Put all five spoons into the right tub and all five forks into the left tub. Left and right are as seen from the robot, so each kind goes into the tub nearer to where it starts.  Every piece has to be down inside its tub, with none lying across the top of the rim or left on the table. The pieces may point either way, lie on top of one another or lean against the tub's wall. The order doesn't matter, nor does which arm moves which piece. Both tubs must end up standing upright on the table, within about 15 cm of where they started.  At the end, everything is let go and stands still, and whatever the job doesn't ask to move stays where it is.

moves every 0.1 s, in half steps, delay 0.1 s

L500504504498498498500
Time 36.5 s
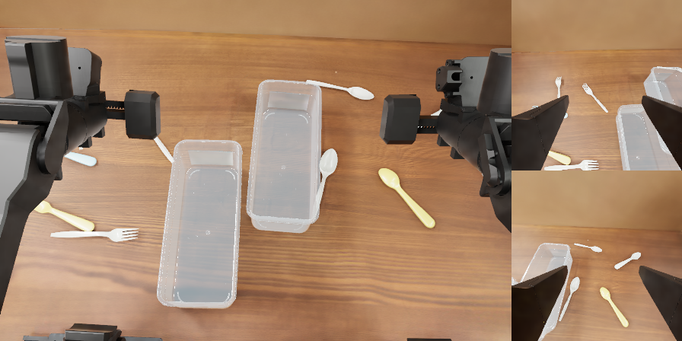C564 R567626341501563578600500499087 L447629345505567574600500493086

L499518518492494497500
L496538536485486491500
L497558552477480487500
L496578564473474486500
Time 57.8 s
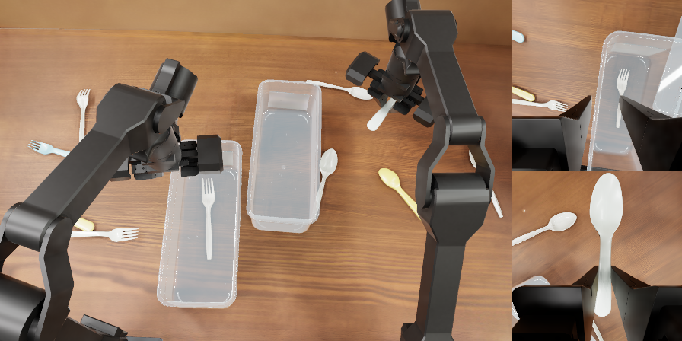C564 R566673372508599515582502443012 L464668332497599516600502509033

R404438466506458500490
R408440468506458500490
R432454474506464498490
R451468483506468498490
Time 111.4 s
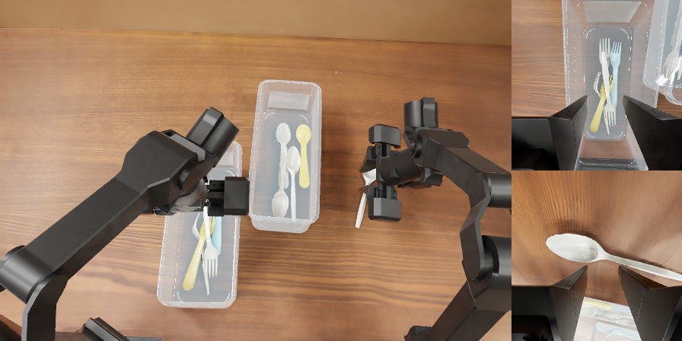C564 R558697342472594521492519402034 L474669318498598521600502498041

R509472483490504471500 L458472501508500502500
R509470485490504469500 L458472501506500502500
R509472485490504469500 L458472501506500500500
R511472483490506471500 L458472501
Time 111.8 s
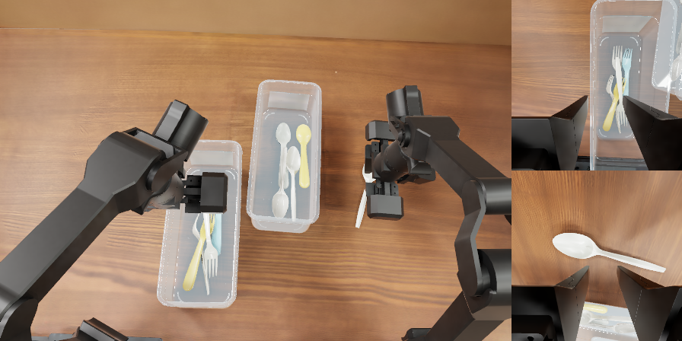C564 R560692339493599514493513401033 L465664318497597525600503499041

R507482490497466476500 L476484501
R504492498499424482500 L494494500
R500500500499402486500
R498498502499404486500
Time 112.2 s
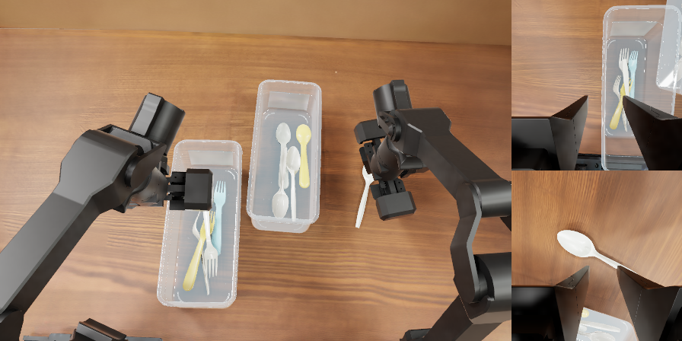C564 R561689337502599512535510407033 L462662318498597526600503498041

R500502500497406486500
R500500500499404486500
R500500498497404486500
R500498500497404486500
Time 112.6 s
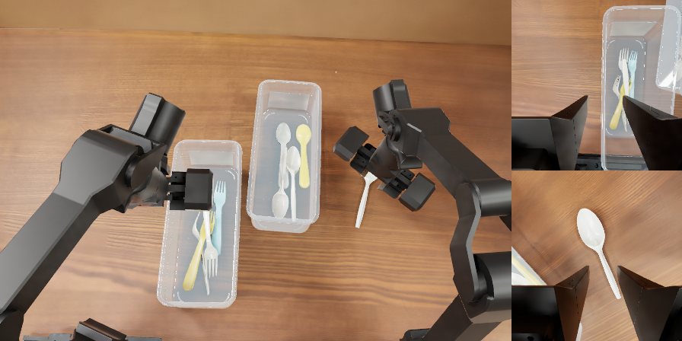C564 R561689337502599511589504455033 L462662318498597526600503498041

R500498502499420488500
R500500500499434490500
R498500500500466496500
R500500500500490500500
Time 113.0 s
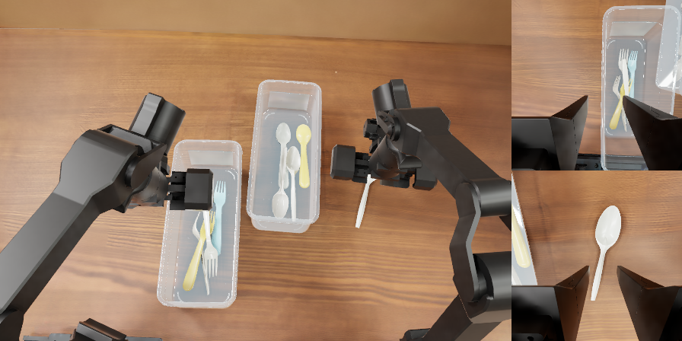C564 R561689337502599512600499492033 L462662318498597526600503498041

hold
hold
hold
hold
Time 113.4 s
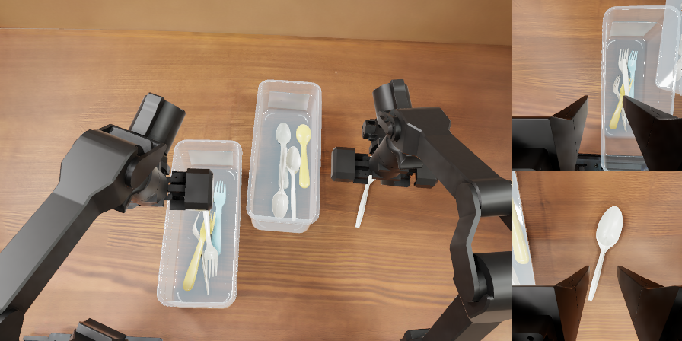C564 R561689337502599512600499490033 L462662318498597526600503498041

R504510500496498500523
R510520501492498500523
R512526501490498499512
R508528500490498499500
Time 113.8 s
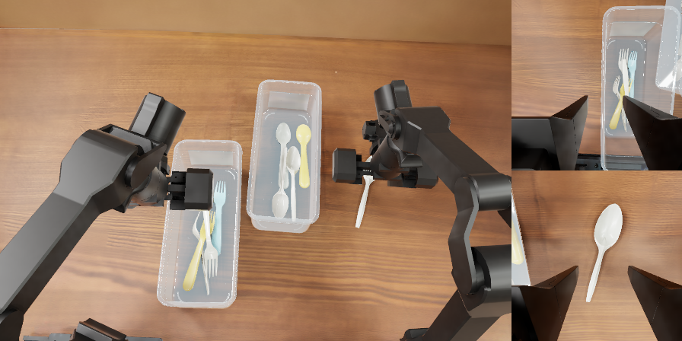C564 R563692338501600508600499491056 L462662318498597526600503498041

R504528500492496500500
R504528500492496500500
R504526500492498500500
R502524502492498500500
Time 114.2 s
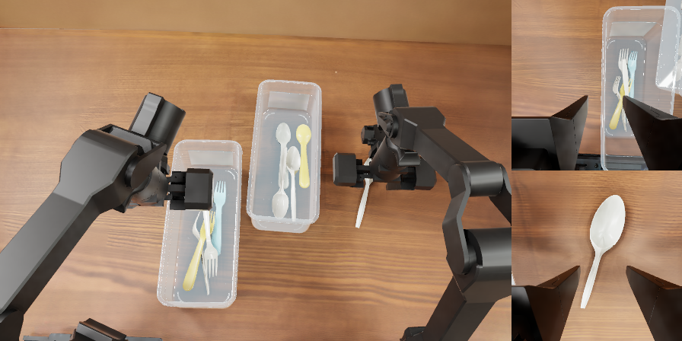C564 R563698337501600502600499494055 L462662318498597526600503498041

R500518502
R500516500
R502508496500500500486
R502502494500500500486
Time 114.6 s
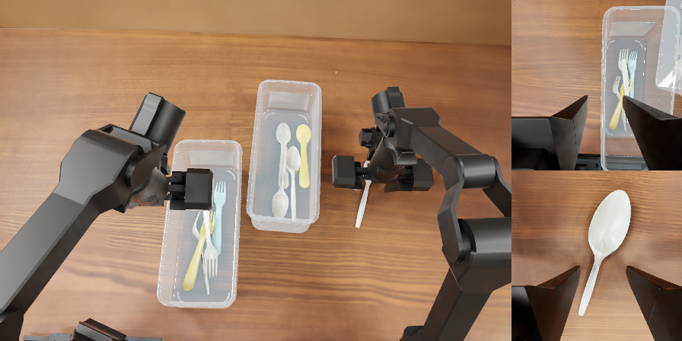C564 R564701337501600500600499494046 L462662318498597526600503498041

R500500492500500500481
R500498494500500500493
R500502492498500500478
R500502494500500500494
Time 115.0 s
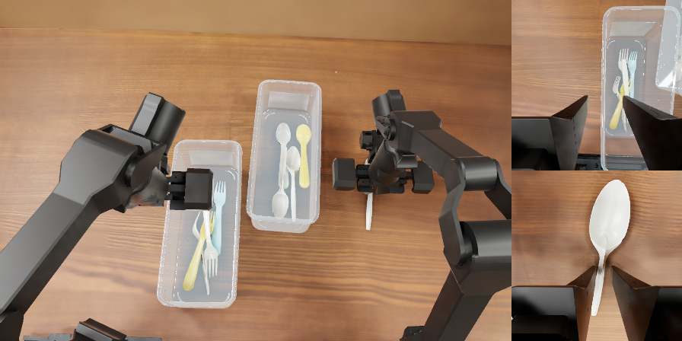C564 R564701336501600500600499494022 L462662318498597526600503498041

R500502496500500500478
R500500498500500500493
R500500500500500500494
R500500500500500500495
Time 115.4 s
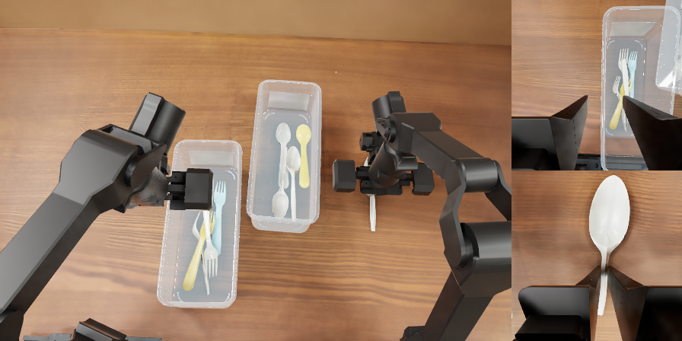C564 R564701335501600500600499494006 L462662318498597526600503498041

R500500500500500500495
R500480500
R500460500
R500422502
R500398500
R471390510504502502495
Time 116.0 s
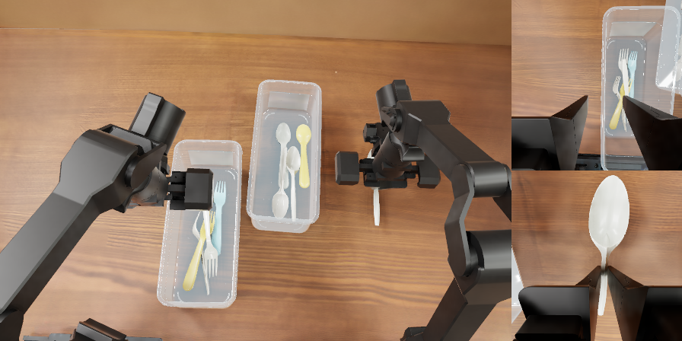C564 R564687336501600500600499494006 L462662318498597526600503498041

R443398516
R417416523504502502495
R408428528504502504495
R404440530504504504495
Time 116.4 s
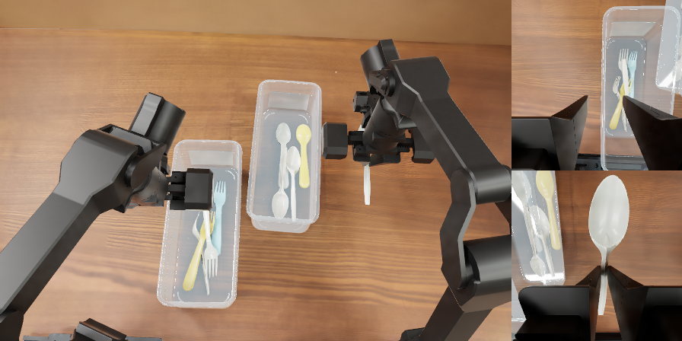C564 R549670340500600503600500493006 L462662318498597526600503498041

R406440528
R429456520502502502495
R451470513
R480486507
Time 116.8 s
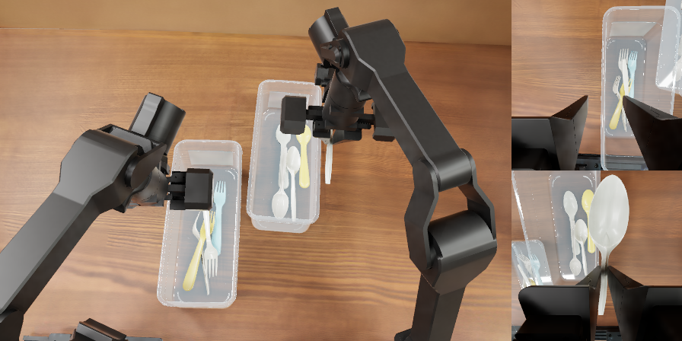C564 R534660345498600504600502492006 L462662318498597526600503498041

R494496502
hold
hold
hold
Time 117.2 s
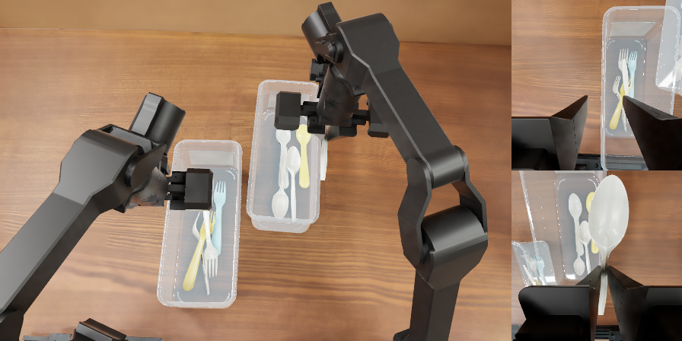C564 R533660345498600504600502491006 L462662318498597526600503498041

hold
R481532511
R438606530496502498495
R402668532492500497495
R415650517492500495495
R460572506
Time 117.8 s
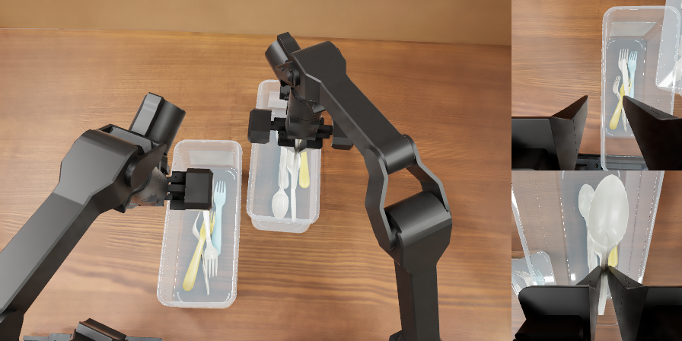C564 R518686350500600500600500491006 L462662318498597526600503498041

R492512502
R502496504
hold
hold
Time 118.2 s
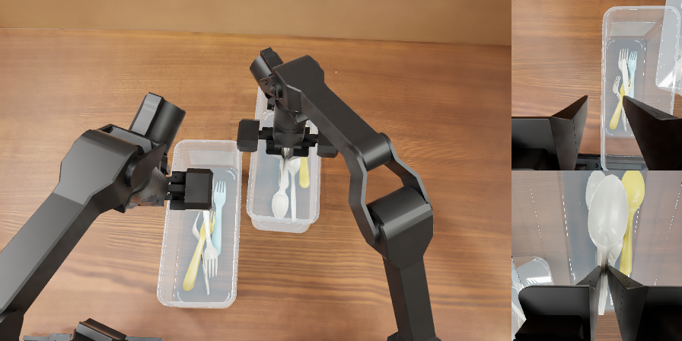C564 R518688350501600499600499491006 L462662318498597526600503498041

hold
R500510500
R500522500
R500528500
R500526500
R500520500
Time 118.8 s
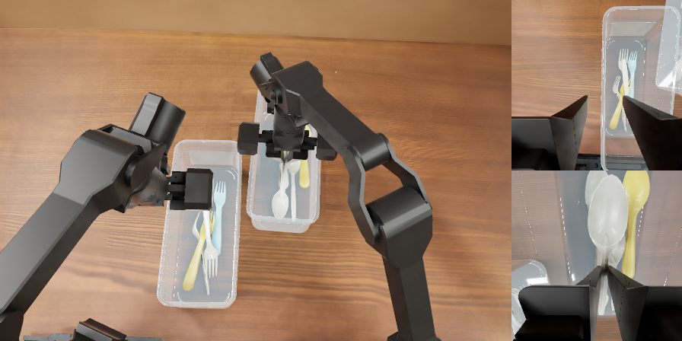C564 R518692350501600500600499491006 L462662318498597526600503498041

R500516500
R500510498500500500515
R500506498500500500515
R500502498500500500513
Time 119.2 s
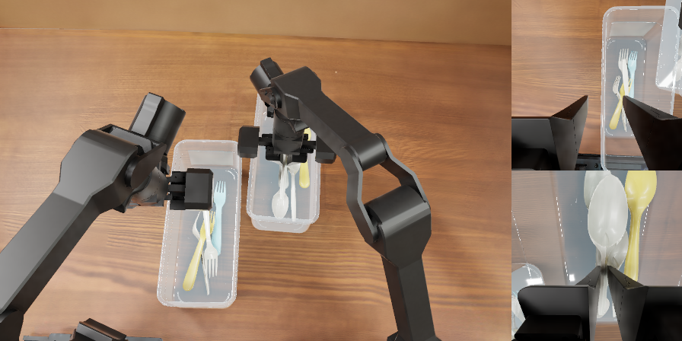C564 R518694350501600500600499491022 L462662318498597526600503498041

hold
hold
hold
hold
